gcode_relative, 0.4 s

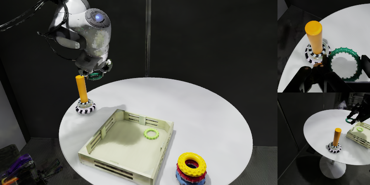R 558 193 221, 23 59 -77, 94 -35 2, 62. Camera 175 -487 548, 61 63 -48, 72 -70 0

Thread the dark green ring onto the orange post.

G91 G1 X-2.2 Y42.9 Z8.3 A0.2 B-0.1 C-6.3 S22.6
